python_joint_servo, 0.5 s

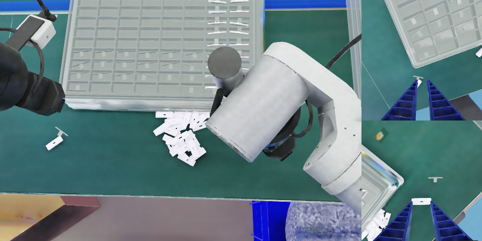R joints -32 -62 33 -120 -53 95 10, 316 -294 58, 14 -16 -98, -76 -66 0, 35. L joints -76 49 -66 -111 70 85 30, 360 78 116, 18 -7 -98, -35 -94 0, 20. Camera 171 -204 715, 25 9 -97, 3 -100 -8
right.servo_j([-0.550, -1.074, 0.571, -2.091, -0.925, 1.661, 0.171])
right.gripper.move(0.035)
left.servo_j([-1.319, 0.853, -1.154, -1.943, 1.219, 1.476, 0.530])
left.gripper.move(0.020)

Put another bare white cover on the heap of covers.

right.servo_j([-0.843, -0.731, 0.879, -2.042, -0.836, 1.806, 0.447])
right.gripper.move(0.029)
left.servo_j([-1.061, 1.002, -1.277, -2.087, 1.019, 1.220, 1.055])
left.gripper.move(0.018)
